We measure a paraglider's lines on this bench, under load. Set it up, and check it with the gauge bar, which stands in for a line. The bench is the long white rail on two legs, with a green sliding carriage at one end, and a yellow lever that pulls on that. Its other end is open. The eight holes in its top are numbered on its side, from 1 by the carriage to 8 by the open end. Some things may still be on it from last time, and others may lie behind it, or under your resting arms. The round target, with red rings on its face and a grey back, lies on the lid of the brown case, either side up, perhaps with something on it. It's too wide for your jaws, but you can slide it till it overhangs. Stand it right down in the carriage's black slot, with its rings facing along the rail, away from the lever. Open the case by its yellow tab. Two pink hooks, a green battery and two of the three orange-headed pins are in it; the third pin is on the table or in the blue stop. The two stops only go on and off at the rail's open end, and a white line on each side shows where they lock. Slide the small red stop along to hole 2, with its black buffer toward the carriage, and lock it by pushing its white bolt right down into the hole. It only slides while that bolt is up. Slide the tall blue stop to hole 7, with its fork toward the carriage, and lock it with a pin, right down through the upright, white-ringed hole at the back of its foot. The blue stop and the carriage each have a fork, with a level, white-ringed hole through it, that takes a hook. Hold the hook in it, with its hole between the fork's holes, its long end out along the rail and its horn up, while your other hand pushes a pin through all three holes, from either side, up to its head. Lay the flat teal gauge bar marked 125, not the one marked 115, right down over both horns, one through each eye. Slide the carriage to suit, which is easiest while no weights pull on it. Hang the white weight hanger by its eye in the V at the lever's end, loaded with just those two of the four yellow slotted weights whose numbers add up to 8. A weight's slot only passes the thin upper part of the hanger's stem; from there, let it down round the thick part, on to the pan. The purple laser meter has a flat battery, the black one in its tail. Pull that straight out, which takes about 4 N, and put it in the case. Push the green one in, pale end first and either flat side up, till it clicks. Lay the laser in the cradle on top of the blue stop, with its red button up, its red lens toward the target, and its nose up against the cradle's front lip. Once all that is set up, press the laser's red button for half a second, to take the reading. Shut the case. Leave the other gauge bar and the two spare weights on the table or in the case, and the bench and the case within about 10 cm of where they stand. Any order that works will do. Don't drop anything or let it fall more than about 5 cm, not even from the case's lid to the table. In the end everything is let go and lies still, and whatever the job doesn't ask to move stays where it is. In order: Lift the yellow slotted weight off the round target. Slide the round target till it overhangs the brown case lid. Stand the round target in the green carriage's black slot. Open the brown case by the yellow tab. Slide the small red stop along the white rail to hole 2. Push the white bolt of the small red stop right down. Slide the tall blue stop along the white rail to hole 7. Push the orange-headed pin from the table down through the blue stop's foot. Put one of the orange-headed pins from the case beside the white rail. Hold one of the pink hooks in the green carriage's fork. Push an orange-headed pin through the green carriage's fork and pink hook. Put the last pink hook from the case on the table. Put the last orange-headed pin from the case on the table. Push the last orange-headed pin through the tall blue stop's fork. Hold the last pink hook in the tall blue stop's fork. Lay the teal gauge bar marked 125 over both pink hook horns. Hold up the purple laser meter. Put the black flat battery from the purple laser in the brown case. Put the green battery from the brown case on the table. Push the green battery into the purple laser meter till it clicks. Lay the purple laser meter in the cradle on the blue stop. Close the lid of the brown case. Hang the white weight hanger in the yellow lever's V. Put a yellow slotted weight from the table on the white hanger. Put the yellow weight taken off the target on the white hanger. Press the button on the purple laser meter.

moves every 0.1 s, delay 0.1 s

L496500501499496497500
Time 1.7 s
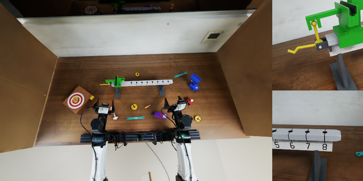C570 R557686305485508599599504514093 L443687301507511599597521491093

L492500502498493494500
L481500503496484487494
L471496505495476481494
L464490505496469477493
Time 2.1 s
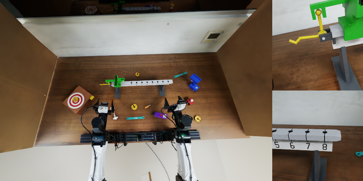C570 R557686305485508599599504514093 L440692302498521598599514499088

L460482506498465475495
L458478505501463474494
L457478505501462474500
L458478505502463474494
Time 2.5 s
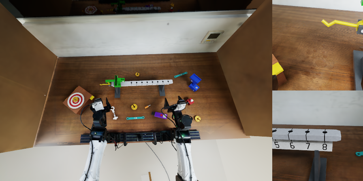C570 R557686305485508599599504514093 L430693304472535589595494532080

L459479505502463475495
L458480505503463475493
L460481506503463476495
L461481507503463476494
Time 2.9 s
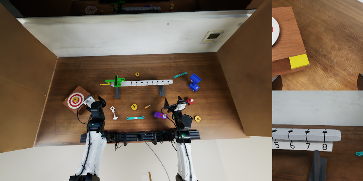C570 R557686305485508599599504514093 L420693304455551573577482561073

L463482508503463477500
L463481509505463477494
L463482510505464478495
L464484510504464478494
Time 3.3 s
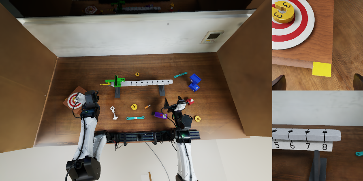C570 R557686305485508599599504514093 L408693305446570547544476586065

L467486512504466478500
L468487514504466479500
L468488514503466479500
L468490514503466479500
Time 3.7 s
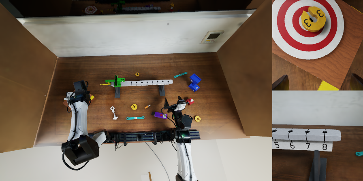C570 R557686305485508599599504514093 L397692306452586517500480598061

L468491514502466480500
L469493514502466480500
L469494515502466480500
L470504513502469483500
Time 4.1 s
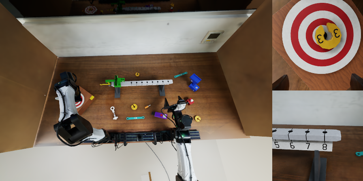C570 R557686305485508599599504514093 L387691308471596496463493593061

L472512512502472485500
L482516508502481490500
L489514507504488496500
L495505506504494499500
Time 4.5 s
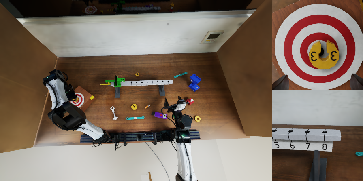C570 R557686305485508599599504514093 L380696309485598489444501583061

L497501504503496500500
L498500501502497500500
L497500501502497500500
L497500501501497500500
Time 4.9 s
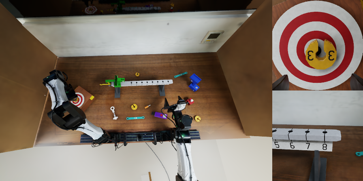C570 R557686305485508599599504514093 L380696310486599490443500582061

L497500501501497501500
L497500501
L497500501
hold
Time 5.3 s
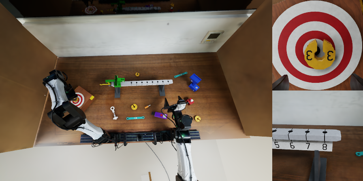C570 R557686305485508599599504514093 L380696311486599491441499580061

hold
hold
hold
L497510499500502500500
L495517498500504500500
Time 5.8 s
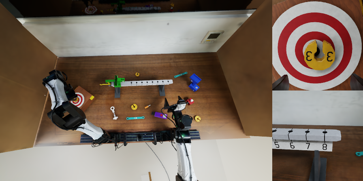C570 R557686305485508599599504514093 L379697312484598492440497580061

L497522494498505499500
L500518493497505498500
L501516494497504498500
L501515495498504498500
